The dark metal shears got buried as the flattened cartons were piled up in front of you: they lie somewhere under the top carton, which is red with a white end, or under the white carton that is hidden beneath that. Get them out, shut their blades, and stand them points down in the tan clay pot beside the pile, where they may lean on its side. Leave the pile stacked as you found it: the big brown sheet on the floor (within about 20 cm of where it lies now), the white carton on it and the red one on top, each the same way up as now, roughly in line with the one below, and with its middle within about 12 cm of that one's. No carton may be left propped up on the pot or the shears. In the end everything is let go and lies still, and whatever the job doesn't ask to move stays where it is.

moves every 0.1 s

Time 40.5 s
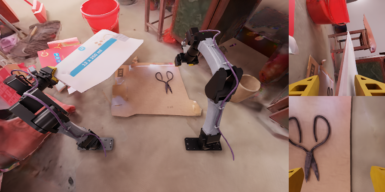C560 R561651394494596527599503512076 L374630367535508593522402500038

R479523520500501498500 L478499480499493498490
R474527523500500498500 L472499475499491498490
R479524517 L479500479499493498490
R478526515499501498500 L480500480499494498490
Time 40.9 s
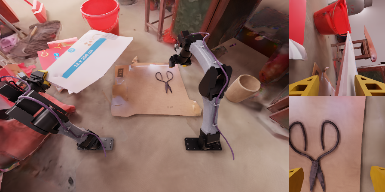C560 R553659398494597525599502514076 L365630360524508597521402503038

R478526515499501498500 L480500480499493498490
R475528517 L475500477499492498490
R479525514500501497500 L478499480500493498490
R481525510499501497500 L490499489500497498490
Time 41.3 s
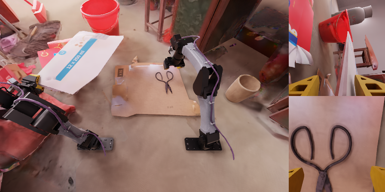C560 R546666402494597523599502516076 L357630353514508599521402505038

R485520509 L499499498
R487518509 L503499501
R489517508 L503499501
R489516508500501498500 L503499501
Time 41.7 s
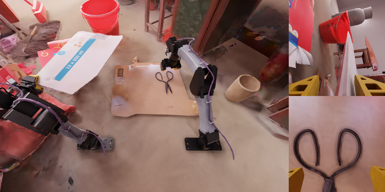C560 R541671403495597523599502516076 L356630353513508599521402505038

R491514507 L503499501
R492513506 L502499501
R494513504 L502499501
R493513505 L502499501
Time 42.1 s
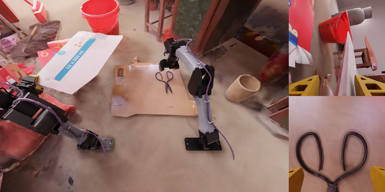C560 R539673404495597523599502516076 L357630353514508599520402505038

R493513506500501497500
R495511505
R497510504500501497500
R500509501499502497500
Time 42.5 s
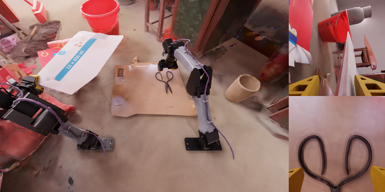C560 R537674405495597524599501517076 L357629353515507599520402504038

R501508501499502497500
R500508501499502498500
R500508501499501498500
R500508499
R500505499
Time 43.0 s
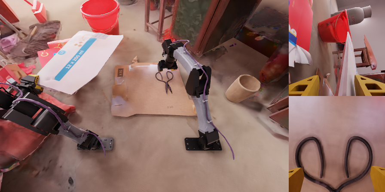C560 R538676405496597523599500516076 L357629353515507599520402504038

hold
hold
hold
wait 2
R499511497501500500500
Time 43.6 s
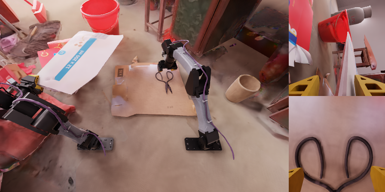C560 R537676405497597523599500516076 L357629353515508599520402504038

R498519495
R497523494502500501500
R495507501506500503500
R494492509510500504500
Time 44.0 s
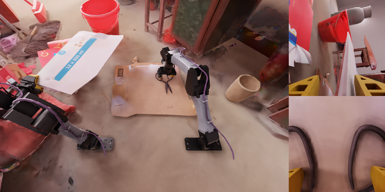C560 R538688401499598517599498516076 L357629353515508599520402504038

R494489510510500504500
R494490508509500503500
R495493508508500503500
R495496508507500503500
